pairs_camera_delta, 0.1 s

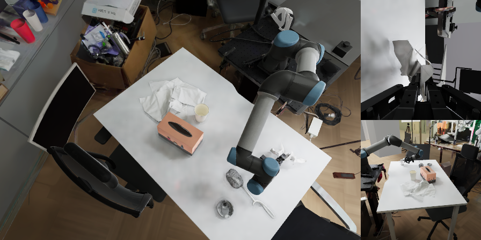R 549 200 1264, 71 -41 58, 25 -63 -74, 7. Camera 1288, -1 -46 -89

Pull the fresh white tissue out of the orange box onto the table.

position x=+0 y=+0 z=+2 rotation rx=+0.1 ry=+0.1 rz=+0.0 grip=-7
